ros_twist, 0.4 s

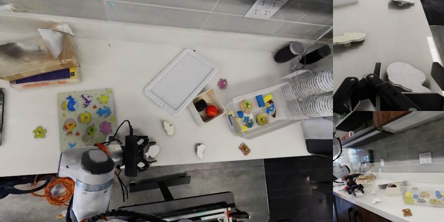R 387 141 19, 1 -85 -52, -100 -1 0, 73. Camera 454 200 700, 16 -17 -97, -4 -99 17

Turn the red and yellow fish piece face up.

twist: {linear: {x: 0.000, y: 0.000, z: 0.001}, angular: {x: 0.00, y: 0.00, z: 0.00}}
gripper: {position: 0.012}
